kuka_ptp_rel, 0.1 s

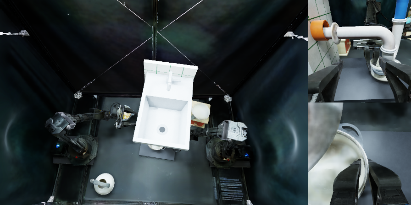R joints -16 8 43 -12 -13 3, 111 -28 63, 16 76 -63, 99 -14 9, 4. L joints 53 2 53 62 -74 -30, 168 106 196, -10 -99 0, -99 10 0, 60. Camera -219 2 1236, 44 -1 -90, 2 -100 2

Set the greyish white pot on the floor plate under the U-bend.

R: PTP_REL {A1 -0.06, A2 0.10, A3 -0.10, A4 -1.18, A5 0.20, A6 0.94}
R: GRIP(28.2)
